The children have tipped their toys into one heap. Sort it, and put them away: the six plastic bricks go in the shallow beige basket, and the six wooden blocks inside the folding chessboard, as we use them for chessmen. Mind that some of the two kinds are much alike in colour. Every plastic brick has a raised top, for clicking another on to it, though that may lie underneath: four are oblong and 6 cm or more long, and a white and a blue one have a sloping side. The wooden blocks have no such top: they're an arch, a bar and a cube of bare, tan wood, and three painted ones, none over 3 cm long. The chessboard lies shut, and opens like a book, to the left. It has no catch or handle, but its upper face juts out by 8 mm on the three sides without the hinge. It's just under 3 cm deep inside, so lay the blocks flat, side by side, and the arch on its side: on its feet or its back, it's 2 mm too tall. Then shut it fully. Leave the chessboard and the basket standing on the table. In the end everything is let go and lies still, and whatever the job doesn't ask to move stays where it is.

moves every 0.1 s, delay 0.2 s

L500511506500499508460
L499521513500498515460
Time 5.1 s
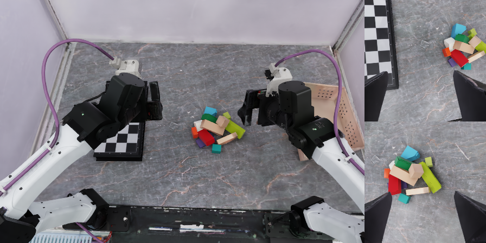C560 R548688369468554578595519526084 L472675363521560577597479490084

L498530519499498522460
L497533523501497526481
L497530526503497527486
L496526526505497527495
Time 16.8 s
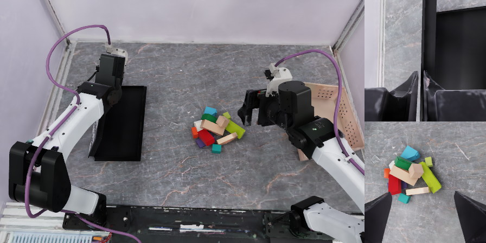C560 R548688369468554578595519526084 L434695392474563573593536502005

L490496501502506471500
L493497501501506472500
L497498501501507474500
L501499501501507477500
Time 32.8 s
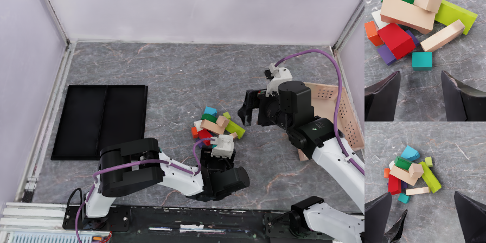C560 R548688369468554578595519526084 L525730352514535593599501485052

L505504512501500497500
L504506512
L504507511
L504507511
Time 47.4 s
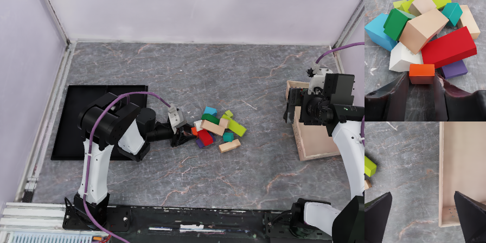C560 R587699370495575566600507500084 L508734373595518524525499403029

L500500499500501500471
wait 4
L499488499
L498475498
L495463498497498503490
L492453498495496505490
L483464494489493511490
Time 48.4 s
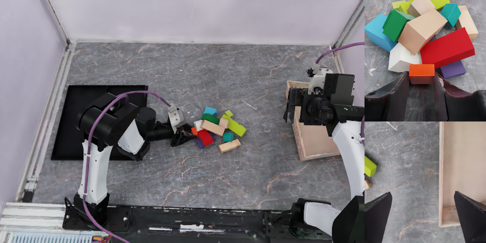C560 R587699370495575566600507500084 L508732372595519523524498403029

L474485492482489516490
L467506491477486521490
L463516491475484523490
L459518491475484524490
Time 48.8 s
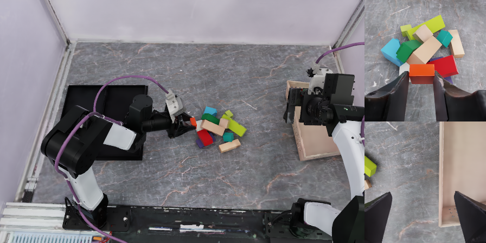C560 R587699370495575566600507500084 L506716372594523526527496404029

L457516492477483524490
L455515492478483524490
L455514490478484523490
L454514488478484523490
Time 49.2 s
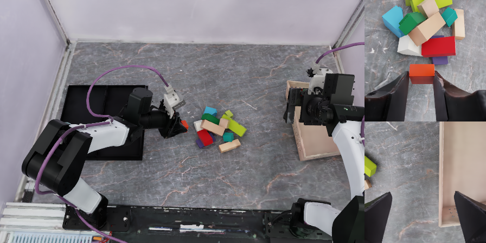C560 R587699370495575566600507500084 L498717370584546530541483410029

L454513488479484523490
L454511486479484523490
L454509486479484523490
L454508485479484522490
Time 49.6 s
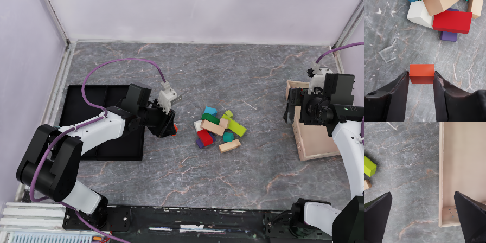C560 R587699370495575566600507500084 L489719368569566529555477420029

L453509484478483522490
L453513482477483523490
L453516481476483523490
L453515480476484523490
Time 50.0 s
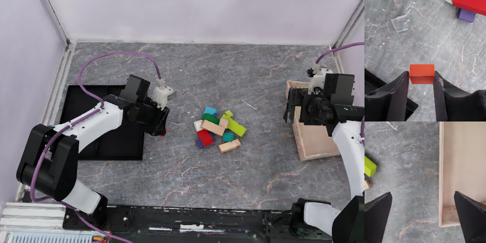C560 R587699370495575566600507500084 L479720367553581526569477431029

L454513480477484523490
L454512480477484523490
L455511479477484523490
L455512478477484523490
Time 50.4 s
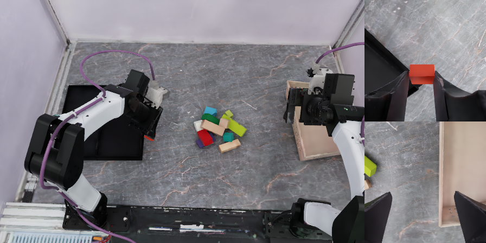C560 R587699370495575566600507500084 L470723366535593515581479445029

L455512477477484524490
L457513478478485523490
L461512479479486522490
L467508481483489519490
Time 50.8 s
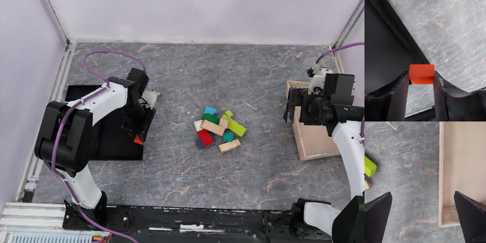C560 R587699370495575566600507500084 L461728364516599501590486459029

L474507483486491515490
L480506485490494511490
L483506487492495509490
L485506488493496508490
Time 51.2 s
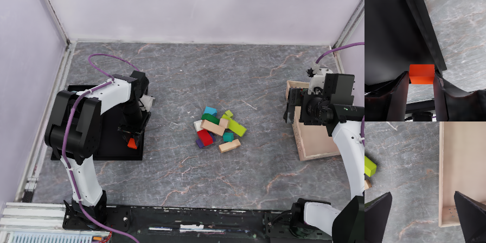C560 R587699370495575566600507500084 L455733362504599490595493469029

L486506489493496508490
L486506489494497507490
L487507490494497507490
L487505491495497507490
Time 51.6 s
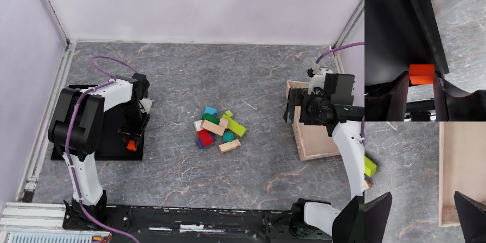C560 R587699370495575566600507500084 L454735361501599486596495472029

L487503491495497506490
L488501491496498506490
L489500491496498505490
L489500491496498505490
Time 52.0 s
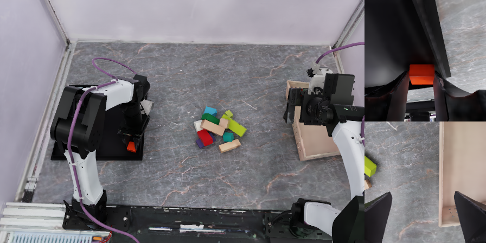C560 R587699370495575566600507500084 L454737361500599485596496473029

L489500491496498505490
L489500491496499505490
L490500491496499504490
L493500491496500503490
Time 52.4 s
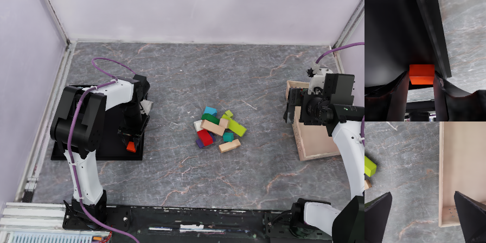C560 R587699370495575566600507500084 L453737361499599485596497474029

L496500492497500502490
L498499493
L500499495
L501499497
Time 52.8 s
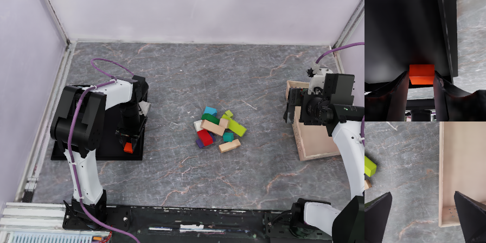C560 R587699370495575566600507500084 L451737360495598483597500474029

L502499499
L502499500
L502499501
L502499501
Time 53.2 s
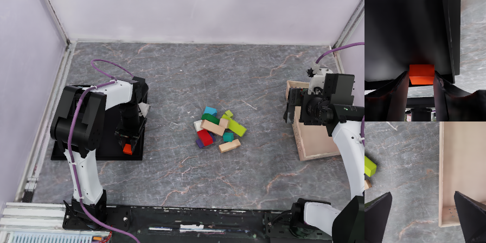C560 R587699370495575566600507500084 L450737359495598482597501475029

L502499501
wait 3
R487504502498493501460 L501499501500500500514
R475507504496486503460 L500499501500500500513
R464511505493480504463 L501485504501500500513
R456512506492475505491 L501470507
R455508506493474505495 L495458511508498499500
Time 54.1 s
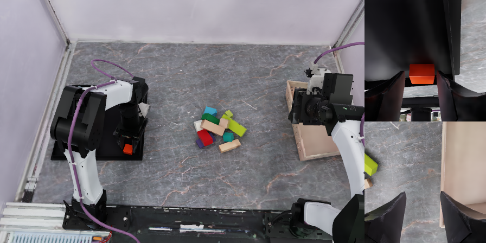C560 R585700370492576564600508503044 L450737359495598481597501475040

R456504506494474505500 L488450517516496497500
R466500504496480504500 L488459512516496497500
R466502503496480504500 L478464513518495497500
R466503502495480505500 L472472513518496498500
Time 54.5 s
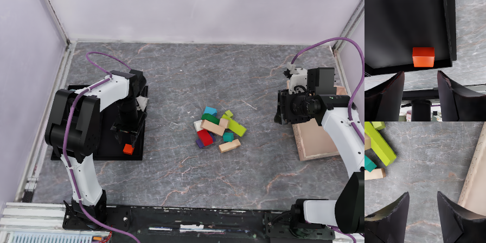C560 R573705372476581554596513524037 L450727361497599488597500476041

R469502502496482504500 L474482510515497499500
R467503503495480505500 L470480515518497499500
R465505501495479505500 L468479520522498499500
R469502501495481505500 L472483520520499499500
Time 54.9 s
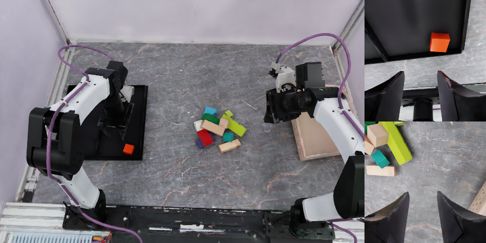C560 R566708373466582545591517537037 L443718362500600501599500484041

R466505500495480505500 L469481523522499499500
R465506499494479505500 L468479526524499499500
R469503499495482505500 L473484524521500500500
R467506498494480506500 L470481525523499499500
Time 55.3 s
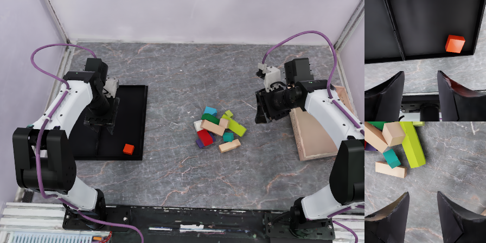C560 R558711375457583535584522550037 L434712365501599517599501490041

R466507497493479506500 L470479527525500498500
R470505497494481506500 L474482526523501498500
R469507496494481506500 L472480527523501499500
R473507493494482505500 L477480528523502499500
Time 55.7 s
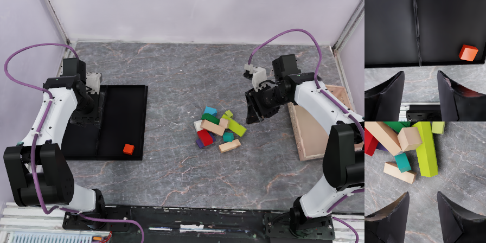C560 R550714376450583524574527561037 L424708367500595532600501497041

R474506494494483505500 L477481527522502499500
R476505494495485505500 L479483524520502500500
R480506492495487505500 L488486522516504500500
R483506490495489505500 L495489520513505501500
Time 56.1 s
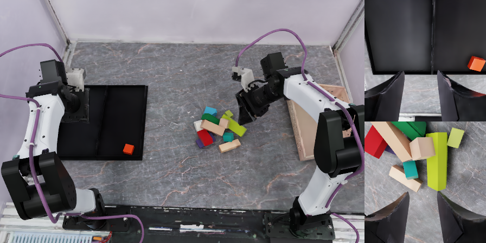C560 R544718376445582512563532571037 L416704370500589546600499501041

R485506492495490504500 L498491518511505501500
R485506492496490504500 L498492516510504501500
R485505493496491504500 L497492515509503501500
R486504492496491504500 L497491515509503501500
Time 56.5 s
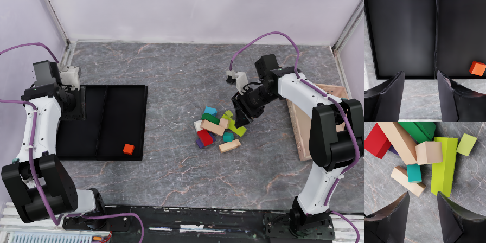C560 R542721375443582506558535574037 L415703372501587549600498500041

R486504493496492504500 L497492514508503502500
R487503493496492504500 L497493511506502501500
R488501493496494504500 L498496507504501501500
R489498494497495504500 L499498504
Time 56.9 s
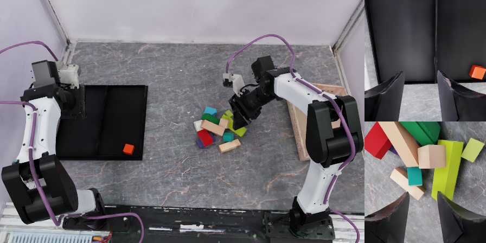C560 R540723375442582503554536576037 L415702374502584554600499498041

R490496494497496504500
R490496494497496504500
R491496495497496504500
R492497495497497503500
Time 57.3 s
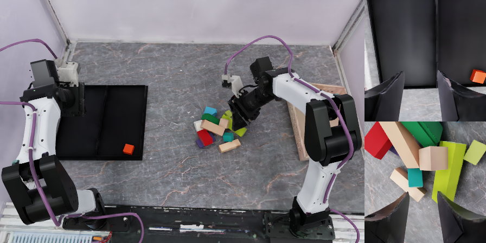C560 R540724374442581501553537577037 L414701376502583556600499497041

R495498496498498502500
R498500496
hold
hold
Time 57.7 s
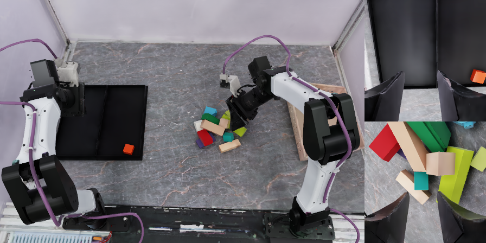C560 R537723374439579498549540578037 L414701376502583556600499497041

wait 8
R498509497
R496515495
R494520493500499499500
R495519493
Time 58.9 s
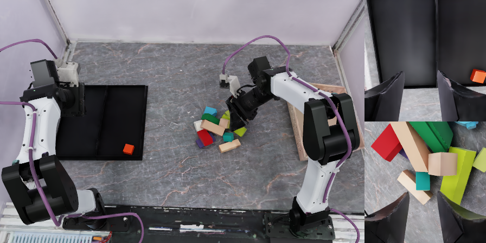C560 R537723373439579498549540578037 L415701376502583556600499497041

R495517496
R498517497
R499518496
R499517495
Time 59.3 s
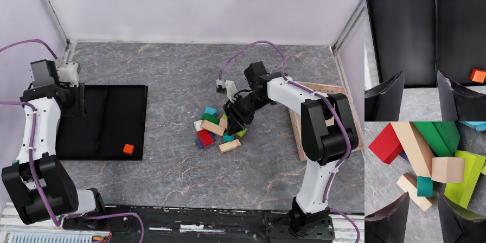C560 R535727371439579497546539579037 L415701375502583556600499497041

R498516496
R498516496
R499514497
R500512497498502499500
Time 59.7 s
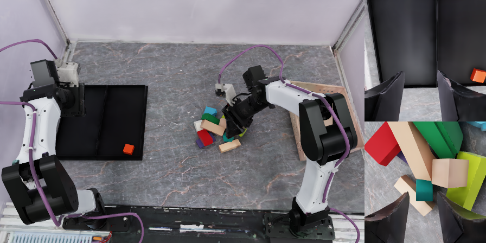C560 R534730370439579497546539580037 L414701375502583556600499497041

R501509498498502499500
R502507498498502499500
R502507497498502499500
R502507497498502498500
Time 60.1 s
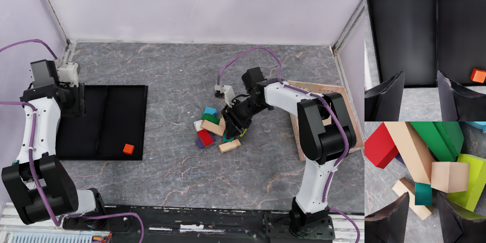C560 R534732370438579497546539580037 L414701375502583556600499497041

R502506497498502499500
R501504498
R501502500
hold
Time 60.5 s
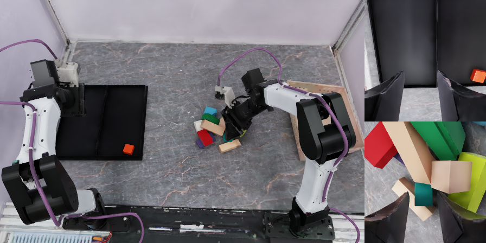C560 R534733369439579496547540578037 L414701375502583556600499497041

hold
hold
R501500501500500499462
R500500500500500499462
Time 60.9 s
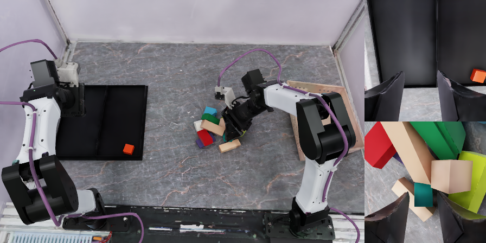C560 R534733369439579497548540578037 L414701375502583556600499497041

R500500501500500500475
R500500500500500500478
R500500500500500500478
R500500500500500500478
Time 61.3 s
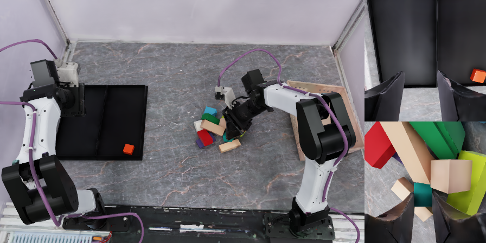C560 R534733369439579497548540578022 L414701375502583556600499497041

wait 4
R501488502
R502476503
R499458504502499500490
R496442507504498502490
R482443506507496504490
R469448502509494506490
R460457497510493507490
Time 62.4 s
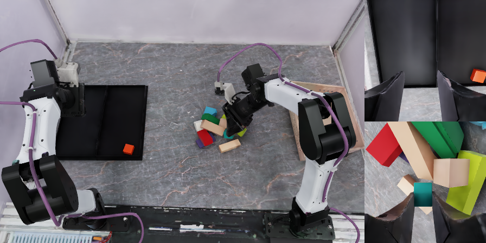C560 R534727371440580496548541577022 L414701375502583556600499497041

R454467495509493507490
R452470499510495508490
R450470506513496510490
R447471510514496511490
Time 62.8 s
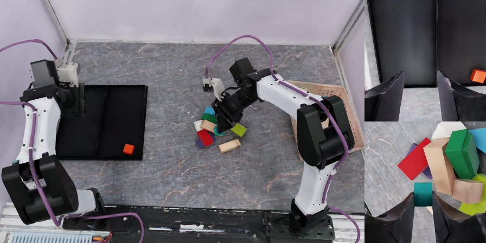C560 R523720369438578494541538583022 L414701375502583556600499497041

R446474511515496511490
R446476512514496511490
R445481511514496510490
R445486511513496510490
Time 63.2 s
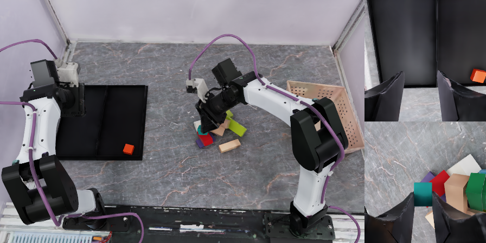C560 R508716368433574497532532589022 L414701375502583556600499497041

R446488511512497509490
R445489511512496510490
R444487511513496510490
R444486511513496511490
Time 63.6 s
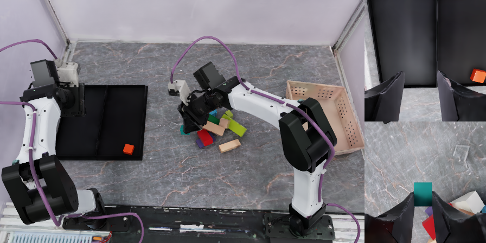C560 R495717368431572499526527593022 L414701375502583556600499497041

R444487510513496511490
R443488510513496511490
R444489510513496511490
R443490510513496512490
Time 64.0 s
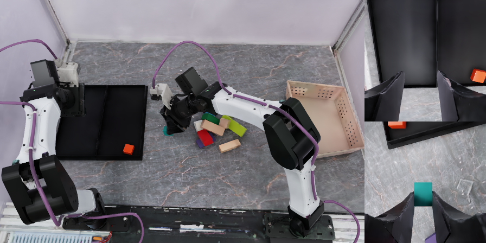C560 R479719368427568500519520596022 L414701375502583556600499497041

R444491509513496512490
R444491510513496512490
R446494509513495512490
R449496509513495512490
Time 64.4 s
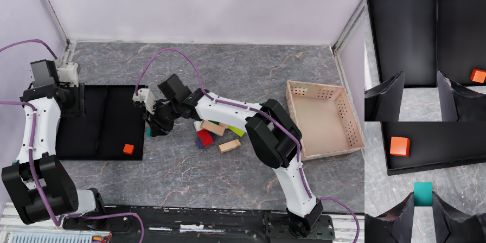C560 R467722367424565501513514598022 L414701375502583556600499497041

R455496509512496512490
R462494509512497511490
R470492510511497510490
R477491511510498509490
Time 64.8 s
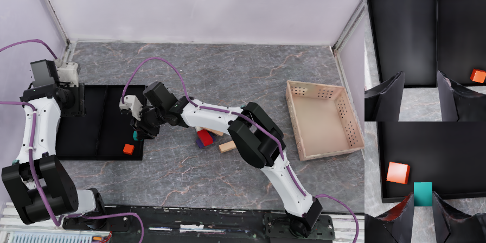C560 R455728367421562501508509599022 L414701375502583556600499497041

R483495510509498508490
R486494510508498507490
R486492509508498508490
R487492507507498507490
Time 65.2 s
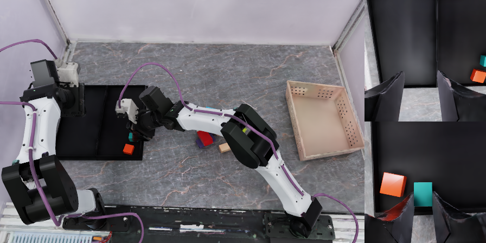C560 R451732368420559502507506600022 L414701375502583556600499497041

R488494506507498507490
R490498505506498506490
R491498504506498505490
R493497503505498504490
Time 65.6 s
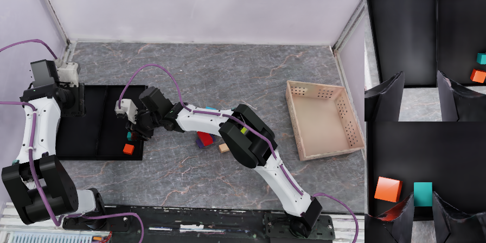C560 R450732369418557503507504600022 L414701375502583556600499497041

R494497502504498503490
R495497501504498503490
R495497501504498503490
R495497501504498502490
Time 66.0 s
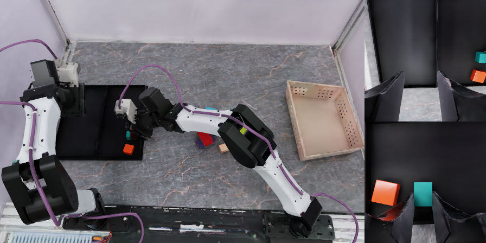C560 R449732370417556504506502600022 L414701375502583556600499497041

R496497501503498502490
R497497500502499502490
R498497500
R498497500
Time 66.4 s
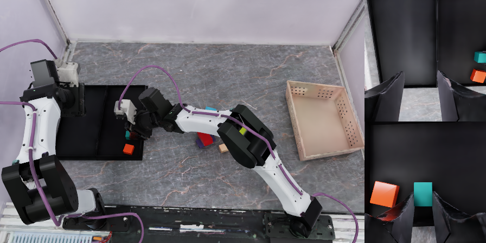C560 R448733370416555504505500600022 L414701375502583556600499497041

hold
hold
hold
hold
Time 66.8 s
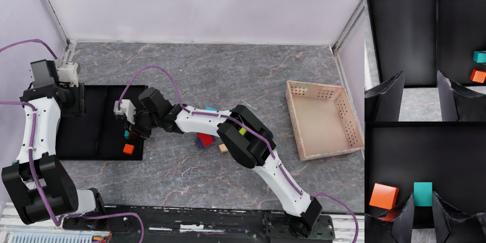C560 R448732370416554505505499600022 L414701375502583556600499497041

R501500499500500500514
R501500500500500500513
R501499500500500500512
R500497500
R500497500
R499497500
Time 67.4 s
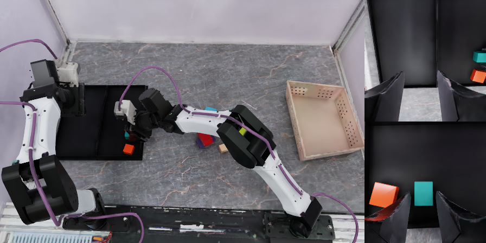C560 R448733370416554504505499600034 L414701375502583556600499497041

R500497500
R506484499
R512472498499501499500
R525467498499504499500
R536459501499508499500
R544456505500511500500
R546460510499513500500
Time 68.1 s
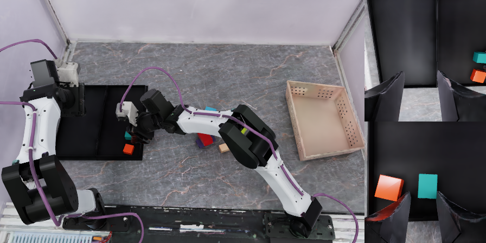C560 R451732367418556503505501600034 L414701375502583556600499497041

R549469514499515500500
R550477515498516499500
R537483512498513500500
R534481511499513501500 L514501499500504500500
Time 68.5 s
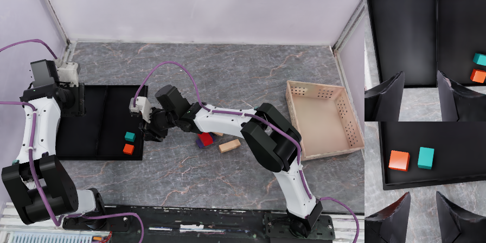C560 R465724366419558510513502599034 L414701375502583556600499497041

R536479511499513501500 L528503498499507501500
R545479510499514500500 L540504496498510501500
R535478512500512501500 L533505494498508501500
R536478513500513501500 L531507490498507501500
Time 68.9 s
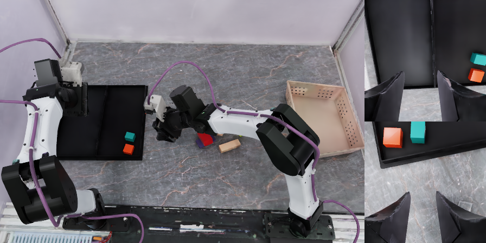C560 R476722366422560516522504597034 L419701376504583556600500493041

R539483510499513500500 L532510487496506502500
R548488507497514498500 L540513486495508502500
R539487508498512499500 L532511488496506501500
R539485509498512499500 L529512487495505502500
